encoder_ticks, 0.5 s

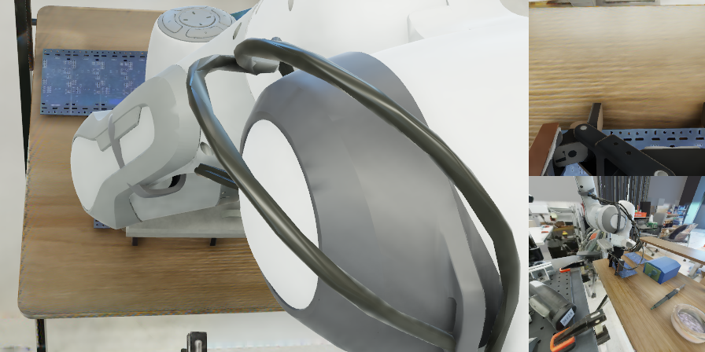R joints 13 47 3 -113 1 149 14, 502 163 0, -22 0 -98, -2 100 1, 90. Camera 151 217 859, 45 -17 -87, -6 -98 17
2200,2588,2080,767,2055,3745,2203,90

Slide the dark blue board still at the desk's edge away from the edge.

2186,2625,2086,832,2059,3709,2186,90
